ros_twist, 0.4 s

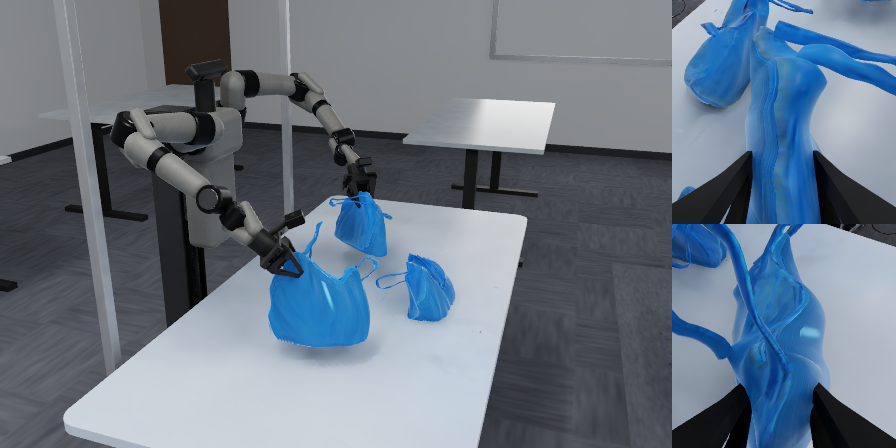R 469 -435 222, 67 33 -67, 44 -90 0, 34. L 463 82 222, 44 -63 -64, -83 -55 -3, 37. Camera 1002 -1654 820, -32 88 -34, 94 34 0

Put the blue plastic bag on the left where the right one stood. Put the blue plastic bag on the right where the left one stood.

right_twist: {linear: {x: 0.002, y: -0.048, z: 0.022}, angular: {x: 0.00, y: 0.00, z: 0.00}}
right_gripper: {position: 0.027}
left_twist: {linear: {x: -0.005, y: -0.116, z: 0.013}, angular: {x: 0.01, y: 0.00, z: -0.08}}
left_gripper: {position: 0.030}
